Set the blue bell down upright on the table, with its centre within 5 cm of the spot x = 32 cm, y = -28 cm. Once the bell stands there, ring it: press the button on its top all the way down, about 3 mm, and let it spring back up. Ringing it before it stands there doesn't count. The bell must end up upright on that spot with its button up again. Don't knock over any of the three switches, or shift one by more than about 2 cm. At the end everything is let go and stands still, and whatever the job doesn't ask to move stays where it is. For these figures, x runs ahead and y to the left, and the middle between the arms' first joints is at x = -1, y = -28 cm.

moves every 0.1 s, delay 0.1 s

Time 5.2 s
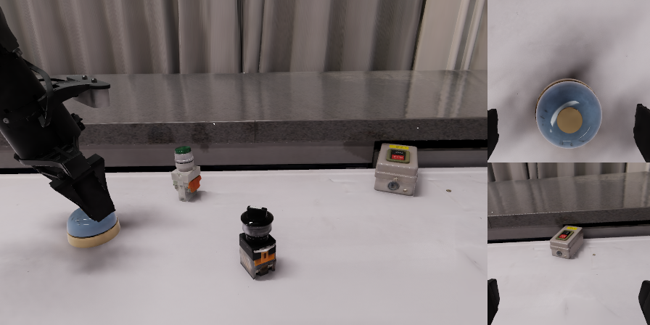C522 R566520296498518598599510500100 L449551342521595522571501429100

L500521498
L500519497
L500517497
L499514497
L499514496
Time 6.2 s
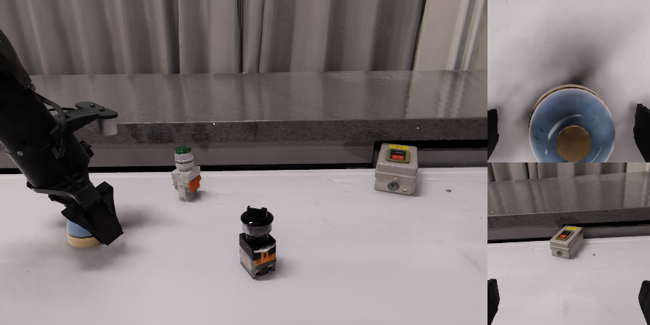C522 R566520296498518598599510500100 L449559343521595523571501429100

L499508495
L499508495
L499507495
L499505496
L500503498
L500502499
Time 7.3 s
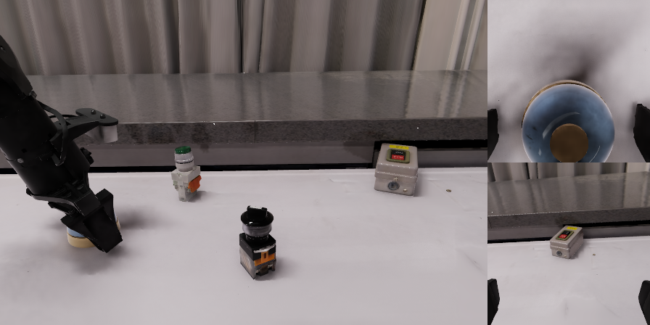C522 R566520296498518598599511500100 L449561342521595521571501429092

L499500500501500501460
L499500500500499500478
L499500500500500500483
L499500500500500500483
L499500500500500500483
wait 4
L501495500
L503489500
L509484499500505500490
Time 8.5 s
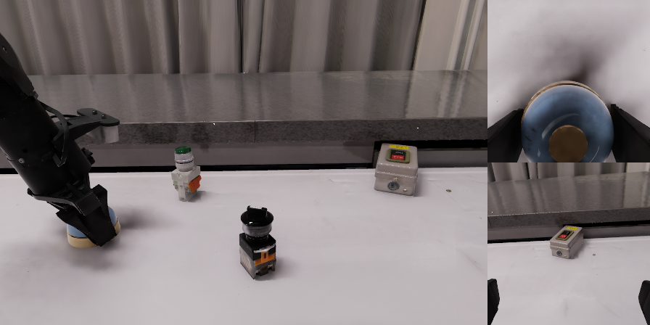C522 R566520296498518598599511500100 L449561341520596521571501429062

L517478498501511500490
L526476499501518500490
L531477500501522499490
L533480499501524499490
L534483498501525499490
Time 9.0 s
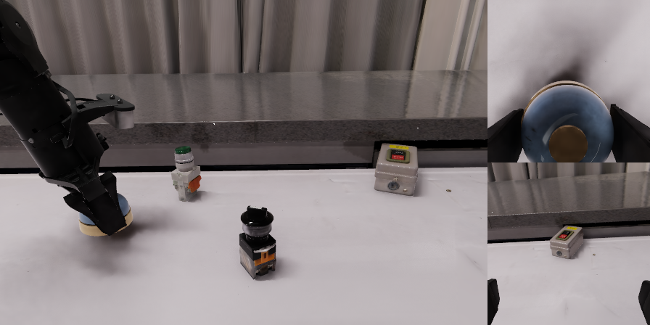C522 R566520296498518598599511500100 L456555340523596517558500418062

L535488497501525500490
L535491496500525500490
L535493495500525500490
L535494495500525499490
L535496495499525499490
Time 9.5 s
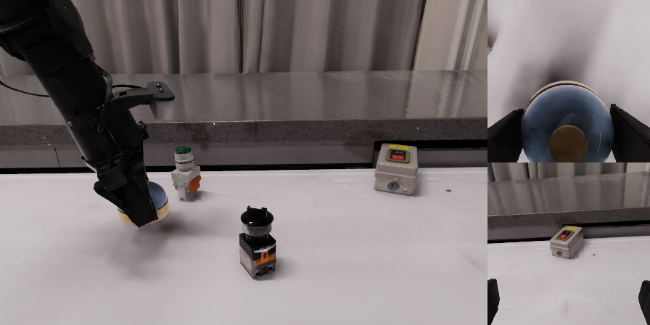C522 R566520296498518598599511500100 L469552340528596510528502404062

L536496495499525499490
L536498494499525499490
L535499493500526499490
L534501492499526499490
L532501492499524499490
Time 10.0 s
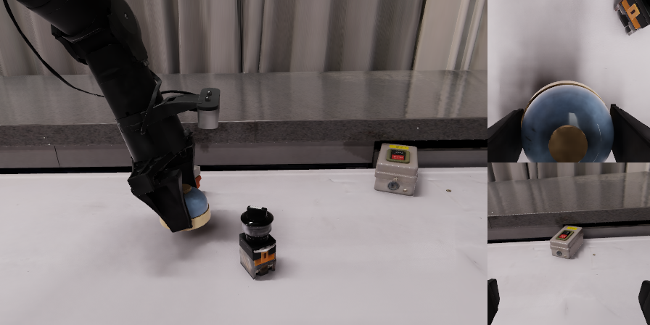C522 R566520296498518598599511500100 L482554339529596500495501400062

L523499493499517499490
L519499494499512499490
L516500495499509498490
L516500495499508498490
L515499494499507498490
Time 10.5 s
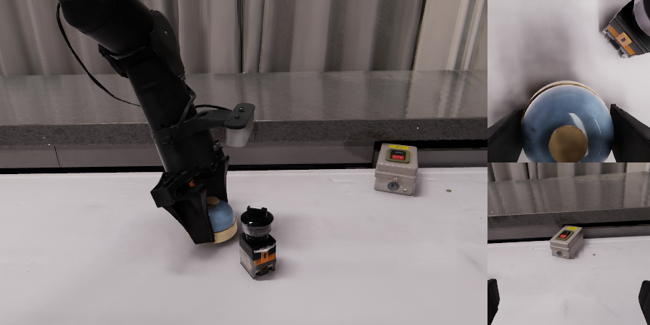C522 R566520296498518598599511500100 L490559338528596494476501403062

L514496495499506498490
L512493495499504498490
L510494495499503498490
L508497495499502498490
L508500495499502498490
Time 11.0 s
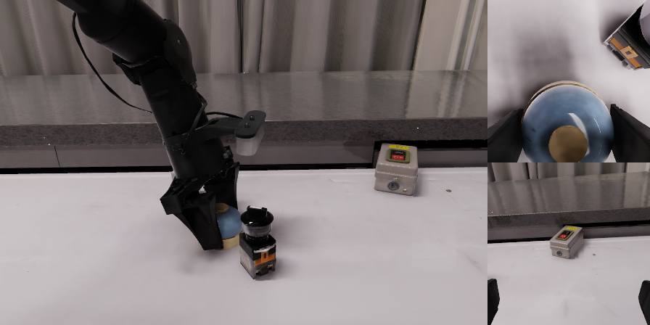C522 R566520296498518598599511500100 L492560338528596493472501404062

L509501495498502498490
L509501495498502498490
L508501494498502499490
L507501494
L507501494
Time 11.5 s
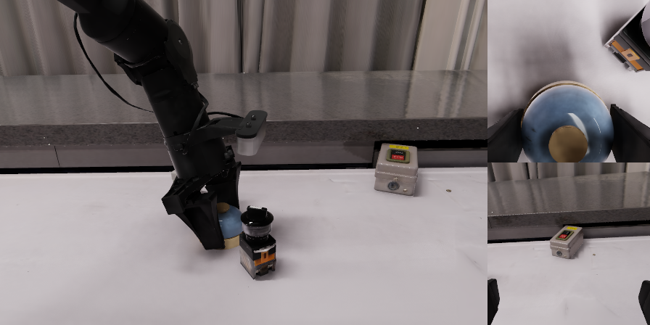C522 R566520296498518598599511500100 L493560338528596493471502404062

L507501494
L506501494
L505501495
L504501495
L504501495
L506497492498503499490
L507493489498506499490
L507495488498507499490
L506496489498507499490
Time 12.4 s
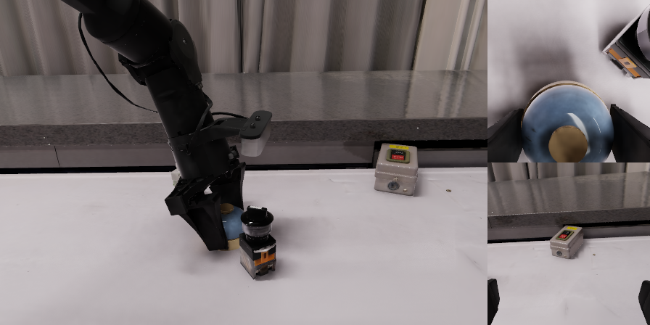C522 R566520296498518598599511500100 L494560337528596492468502405062

L504498492498504499490
L503501493498503499490
L502501494
L502500494
L502500494
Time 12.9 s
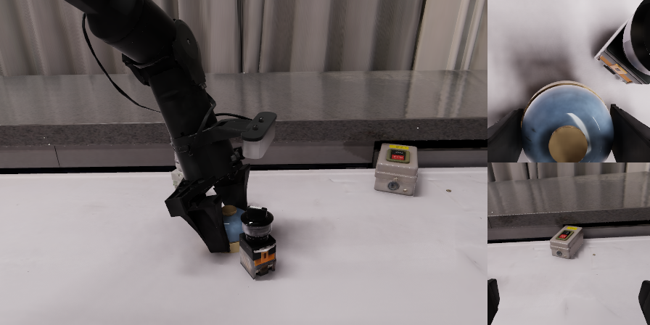C522 R566520296498518598599511500100 L495560336528596492464502407062

L502500494
L502501494
L502500494
L502500494
L501501495
L500501496
L500500497
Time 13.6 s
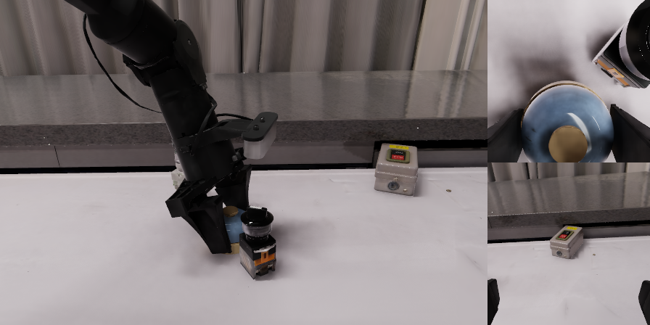C522 R566520296498518598599511500100 L496560336529595491464502407062

L500501497
L500501498
L499500498
hold
L499499499499500501517
L499498499499499500517
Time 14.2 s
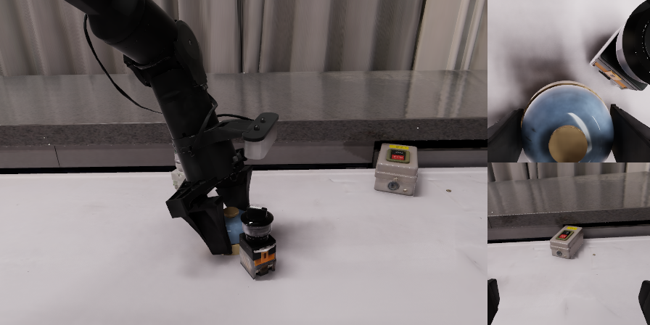C522 R566520296498518598599511500100 L496560335529595490463502407062

L498484501500499500511
L497471505
L496461506
L496452510503499499500
L497460512505499499500
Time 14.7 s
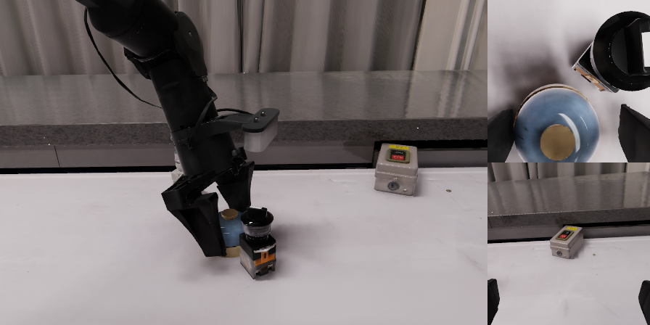C522 R566520296498518598599511500100 L495557332528595485462496407077

L497472510504499499500
L495481508503498500500
L495484507503498500500
L495484508503499500500
L496484508503499500500
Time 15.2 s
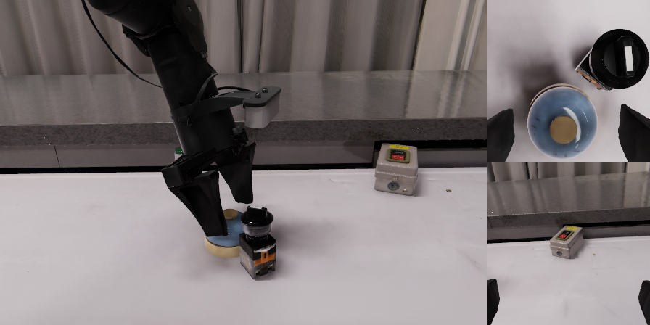C522 R566520296498518598599511500100 L496552333528595486462498407077

L497486506
L497491503
L498496500
L499499498
L499500497
